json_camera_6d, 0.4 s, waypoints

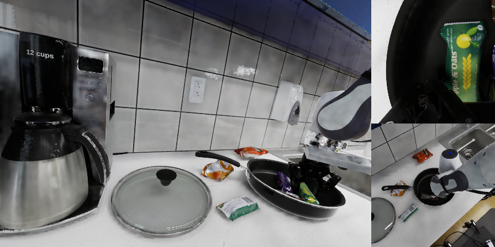R 412 240 515, -13 97 19, -91 -20 36, 49. Camera 297, 14 -97 -20
{"arm": {"position": [0.412, 0.240, 0.515], "rotation": [-0.385, 0.127, -0.914, -0.913, -0.197, 0.357], "gripper": 0.049}}

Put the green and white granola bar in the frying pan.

{"arm": {"position": [0.405, 0.166, 0.493], "rotation": [-0.421, 0.124, -0.898, -0.897, -0.205, 0.392], "gripper": 0.049}}
